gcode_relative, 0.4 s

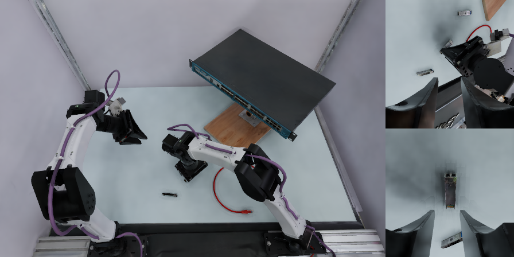R 254 66 33, 12 -9 -99, -77 -64 -4, 34. L 334 225 205, 30 -60 -75, 13 -75 65, 30. Camera -124 20 925, 56 2 -83, -2 -100 -3

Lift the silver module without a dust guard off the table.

T1 G91 G1 X-0.1 Y0.0 Z-2.8 A-0.1 B0.1 C0.1 S33.8
T2 G91 G1 X0.0 Y0.0 Z0.0 A0.0 B0.0 C0.0 S29.6
